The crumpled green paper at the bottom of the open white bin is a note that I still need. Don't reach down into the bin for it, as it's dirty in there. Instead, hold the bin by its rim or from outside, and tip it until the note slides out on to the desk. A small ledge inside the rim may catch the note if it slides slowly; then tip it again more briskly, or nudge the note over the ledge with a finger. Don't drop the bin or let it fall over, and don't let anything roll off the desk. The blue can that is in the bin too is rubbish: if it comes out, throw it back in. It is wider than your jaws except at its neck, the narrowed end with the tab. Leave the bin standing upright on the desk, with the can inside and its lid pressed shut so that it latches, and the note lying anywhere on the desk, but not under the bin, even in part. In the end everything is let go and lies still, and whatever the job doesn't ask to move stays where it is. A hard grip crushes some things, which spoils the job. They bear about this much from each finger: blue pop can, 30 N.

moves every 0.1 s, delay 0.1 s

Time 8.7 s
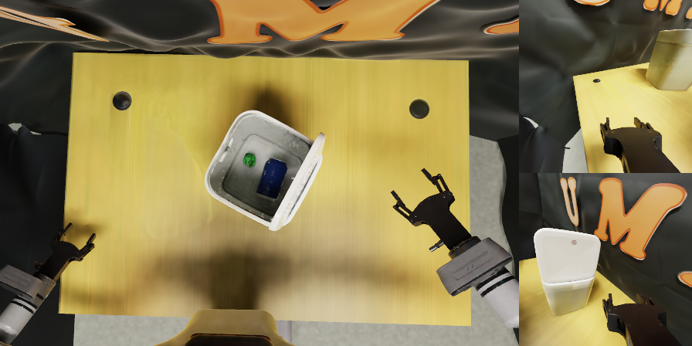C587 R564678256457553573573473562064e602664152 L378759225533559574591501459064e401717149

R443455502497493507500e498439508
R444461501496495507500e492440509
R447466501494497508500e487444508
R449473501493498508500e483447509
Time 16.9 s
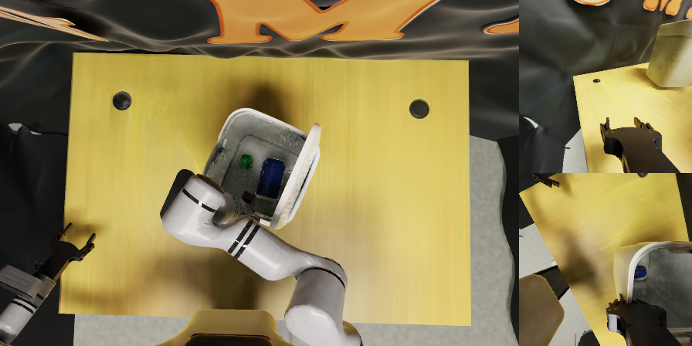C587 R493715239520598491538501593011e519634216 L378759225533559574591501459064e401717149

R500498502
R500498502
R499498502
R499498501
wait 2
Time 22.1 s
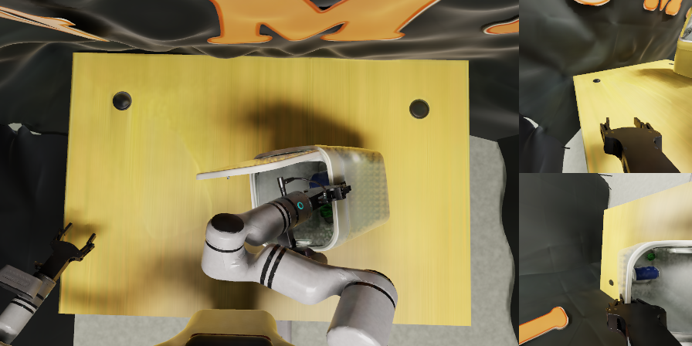C587 R541697254567568528431572492010e532624213 L378759225533559574591501459064e401717149

R503500500500497495490
R504499501500496494491
R504499500501496493491
R505498501501496494491
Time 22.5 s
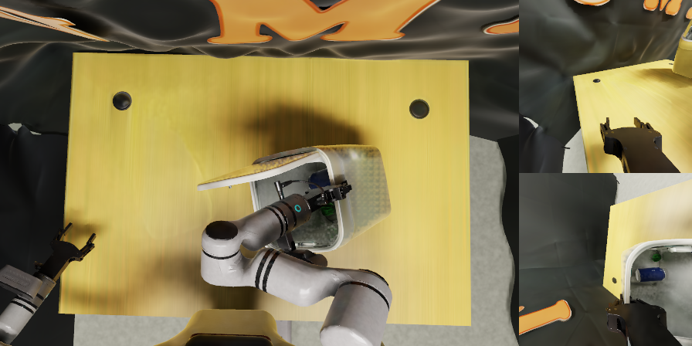C587 R541697255570564532436576490010e530624213 L378759225533559574591501459064e401717149

R505499501500496494491
R504499501501497494491e491498497
R504499500501497494491e490498496
R503499500501496494491
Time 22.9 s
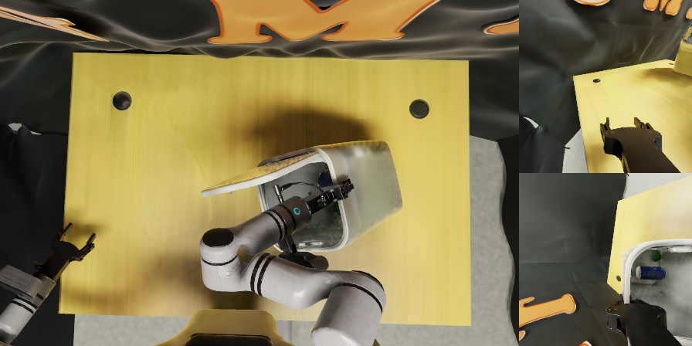C587 R543696255573558537442581488010e527624213 L378759225533559574591501459064e401717149

R504499500501496494491
R504499501501496493491
R503499501501496493491
R504499501501497494491
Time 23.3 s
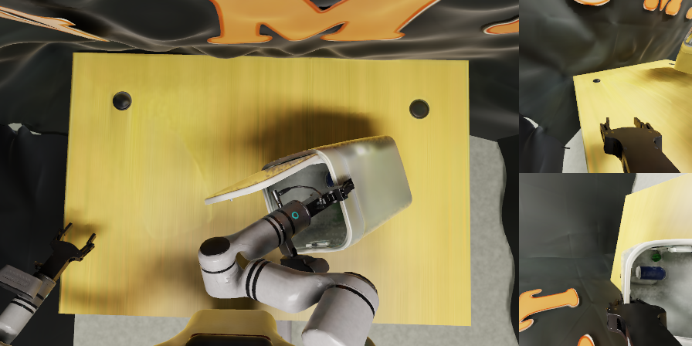C587 R544696255575552542449585486010e525625212 L378759225533559574591501459064e401717149

R503498500501498496491
R502498500
R502498500
R502498500
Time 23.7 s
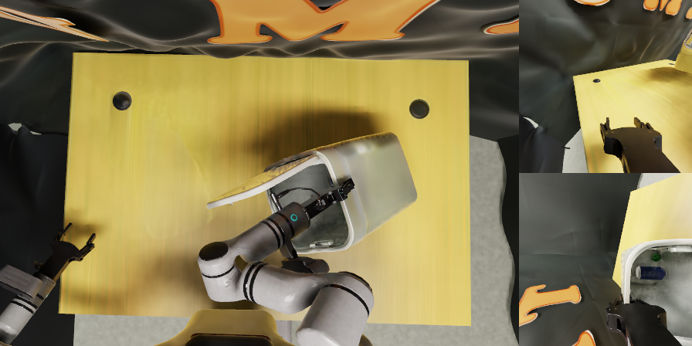C587 R544696256575550543451586486010e524625212 L378759225533559574591501459064e401717149

R502499499
R502499499
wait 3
R503500502e500501501
R510501506502501497491e499503502
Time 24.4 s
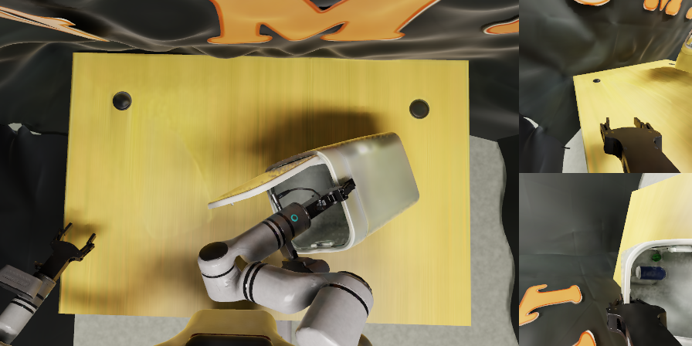C587 R545696256576548543453587486010e524626213 L378759225533559574591501459064e401717149

R520503511505501494491e497506503
R528504515507500492491e496508504
R534504517507498490491e496510505
R540503517507497488491e495512506
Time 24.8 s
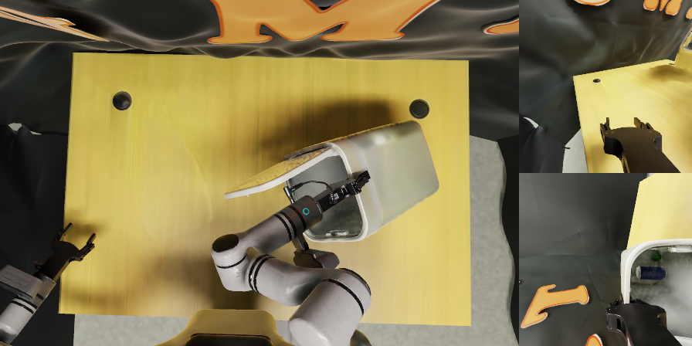C587 R556696262581535547463593495010e523628214 L378759225533559574591501459064e401717149

R543502516506496487491e494514506
R543500515505496486491e494515506
R542499512503495486491e494516506
R541498509501495487491e495514505
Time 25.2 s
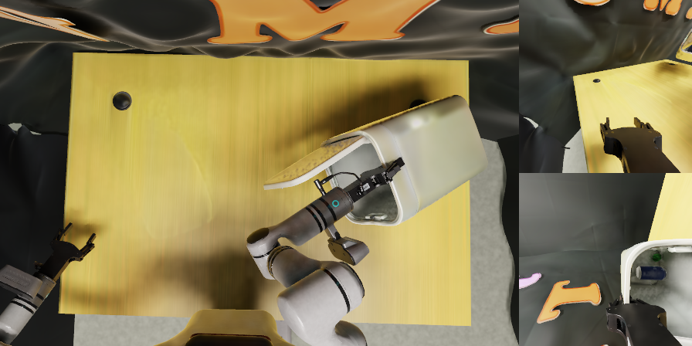C587 R574695268583514555482598502010e521633216 L378759225533559574591501459064e401717149

R539497505499496489491e496512504
R534495502498496491491e496511503
R528496500498497492491e497509503
R521496499498499494491e498509503
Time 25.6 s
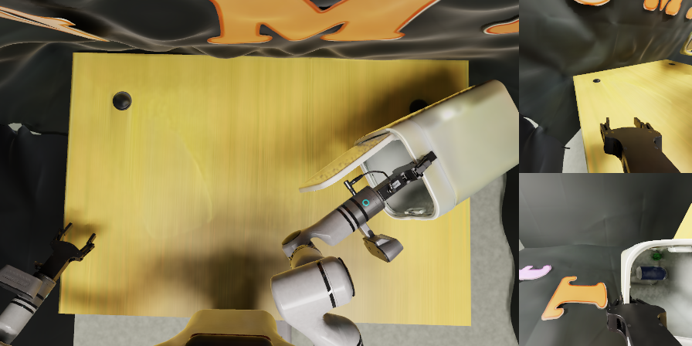C587 R588693270580504559495600500010e519638217 L378759225533559574591501459064e401717149

R513498498499500496491e498505501
R507499498e499503501
R503500498
R502499498
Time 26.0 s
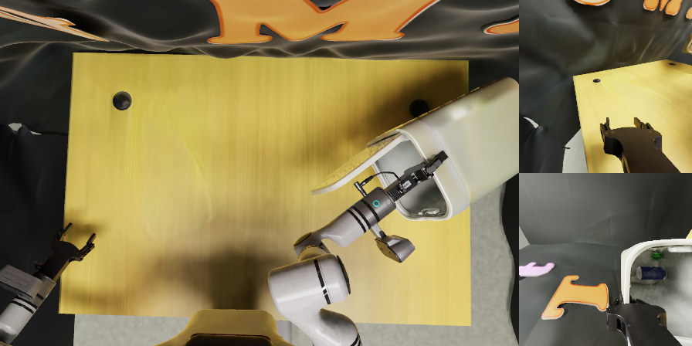C587 R591693270580502560498600499010e519640218 L378759225533559574591501459064e401717149

R502499498
R503498498
R503498498
R502498498
R501499499
hold
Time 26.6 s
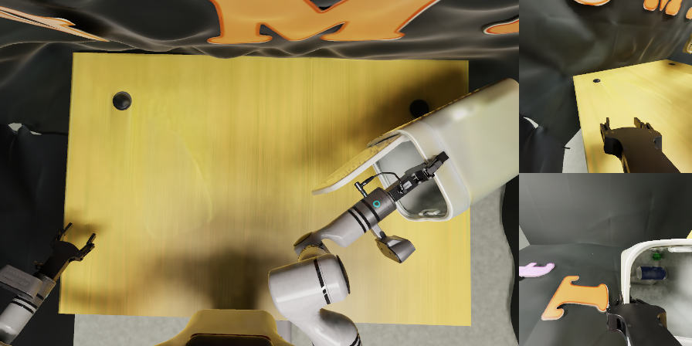C587 R592693270580502559498600499010e518641218 L378759225533559574591501459064e401717149

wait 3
R497495498503500493491
R493491496506499485491
R490491496507499481491
R490494495507500481491
